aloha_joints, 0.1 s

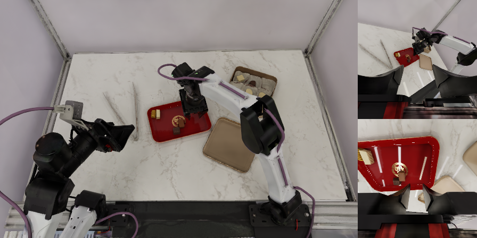R joints 38 128 110 -60 8 25, 364 -25 67, 25 5 -97, 22 -98 1, 36. L joints -12 23 45 -30 18 -28, 183 194 312, 85 -51 -13, -38 -78 50, 87. Camera -169 7 955, 50 3 -86, 0 -100 -3
[-0.214, 0.402, 0.784, -0.521, 0.312, -0.480, 1.00, 0.657, 2.231, 1.924, -1.039, 0.140, 0.441, 0.42]

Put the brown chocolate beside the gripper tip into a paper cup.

[-0.214, 0.402, 0.784, -0.521, 0.312, -0.480, 1.00, 0.707, 2.269, 1.974, -0.994, 0.175, 0.536, 0.41]
